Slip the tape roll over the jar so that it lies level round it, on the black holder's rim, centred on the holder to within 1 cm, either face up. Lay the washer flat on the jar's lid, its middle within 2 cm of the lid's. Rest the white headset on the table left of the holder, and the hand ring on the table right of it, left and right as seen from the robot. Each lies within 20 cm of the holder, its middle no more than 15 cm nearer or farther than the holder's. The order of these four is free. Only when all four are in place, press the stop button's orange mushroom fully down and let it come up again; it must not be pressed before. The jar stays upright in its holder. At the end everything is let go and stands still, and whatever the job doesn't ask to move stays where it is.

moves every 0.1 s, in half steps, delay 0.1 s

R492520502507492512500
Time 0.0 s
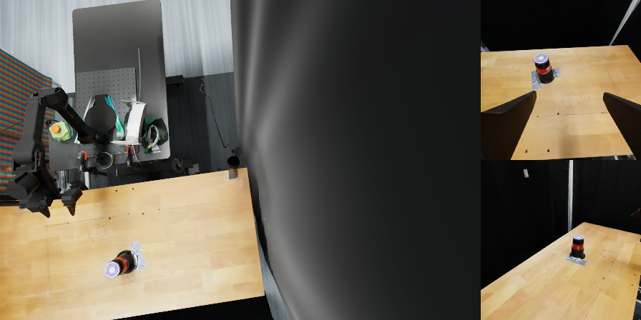C581 R339742237507562422400502492086

R483540507515484524500
R468574517528468540500
R461598525536454551500
R457610539543440552500
R457610550548432547500
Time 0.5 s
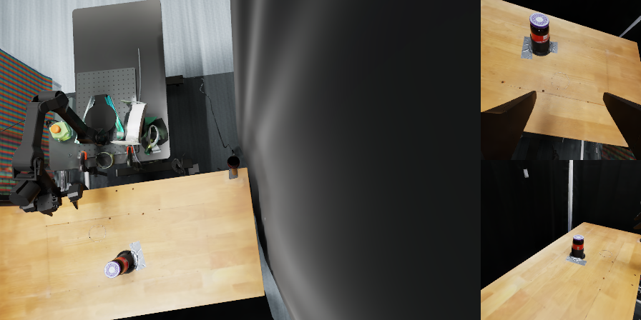C581 R332758241505579439409478465086

R460602562547426536500
R464598569545422528500
R473586578542416514500
R479578584540414503500
R488568588536414490500
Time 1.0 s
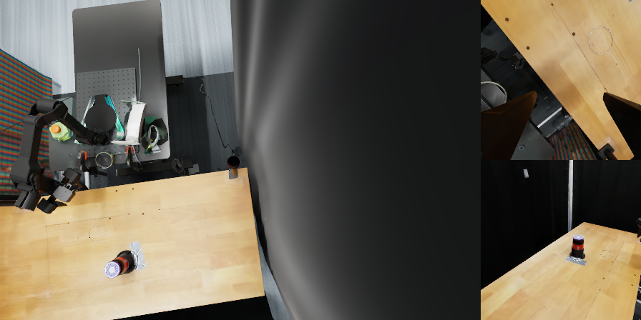C581 R323782258512597479459486410086

R494562591533414480500
R508566596534422462500
R516572598537428451500
R525568593540450447500
R528562587539466450500
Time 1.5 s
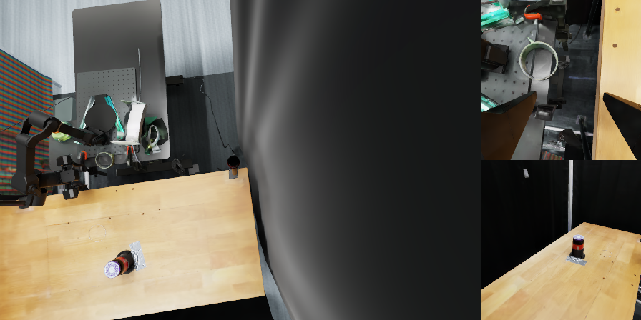C581 R324800284542586530531517407086

R525544564533482464500
R518528542524490476500
R508512519510496490500
R504504507
hold
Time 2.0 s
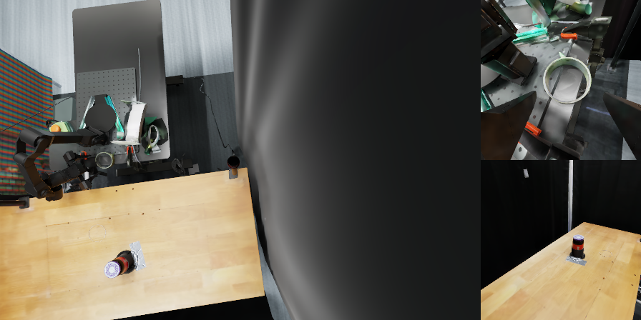C581 R329807294553570548543527414086

hold
hold
R503518505
R507534512
R515538519
R520532521
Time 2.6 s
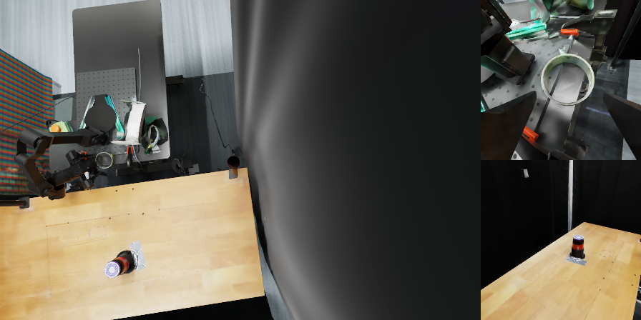C581 R330812296553570548543526414086

R526522520
R528514519
R526510515
R524510515
R515506508
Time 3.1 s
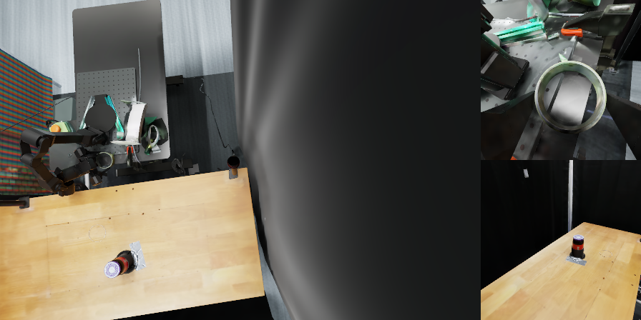C581 R336816301553570548543526414086

R505502502
hold
hold
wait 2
R500498500500500500460
R498498501500500500460
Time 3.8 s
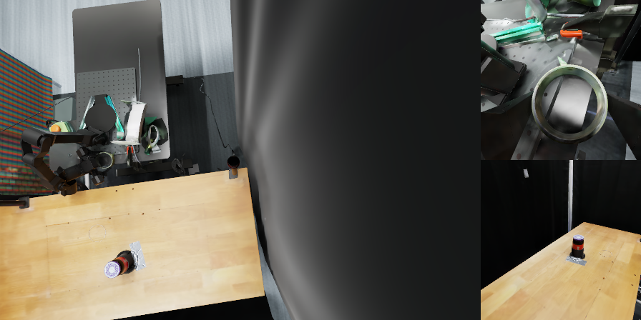C581 R337816301553570548543526414082

R500498500500500500460
R499498498500500500460
R492480489500500500460
R482462480
R468432453490502507490
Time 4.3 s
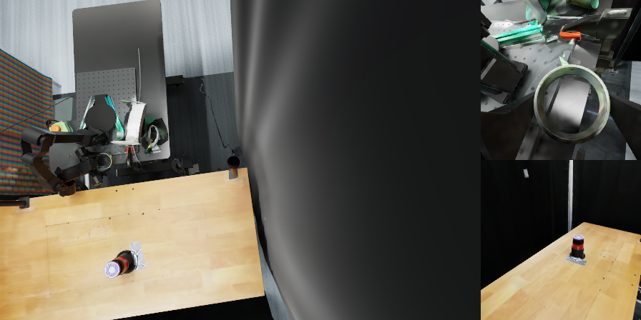C581 R336813299553570548543526413079

R460414433481504515490
R458410404462516534490
R463418388448528548490
R475430373456544549490
R485440365465554541490
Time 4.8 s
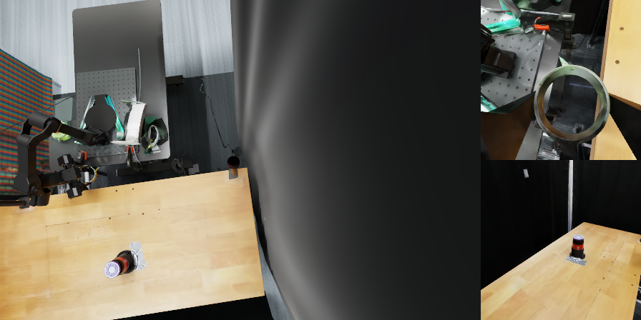C581 R326792274534593515522507403079

R500458360475564529490
R510472357480570522490
R527476359481572510490
R537472360478572505490
R552468368477570494490
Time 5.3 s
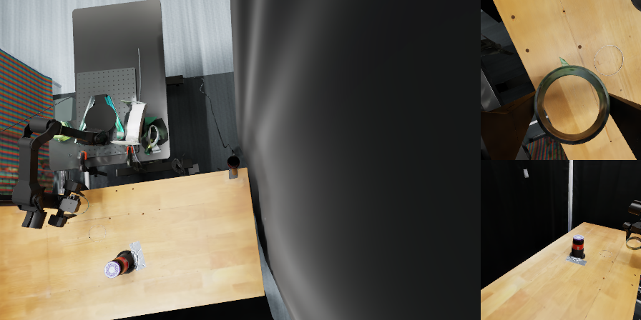C581 R330785239516597482463489408079

R561464372474568489490
R575460381474566480490
R582456386472564474490
R591452395473560467490
R596450404474556460490
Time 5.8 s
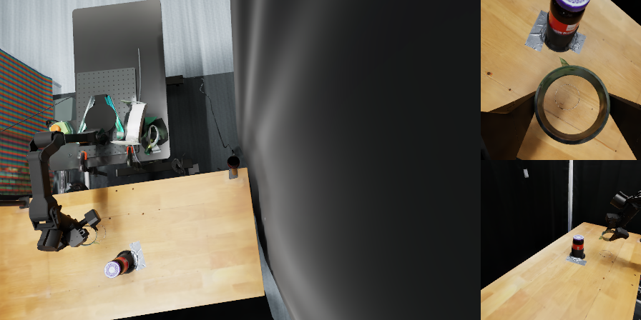C581 R349776209512587453417483446079

R597458401478546459490
R591466395483538464490
R566492399490524478490
R544510409494512489490
R523518436
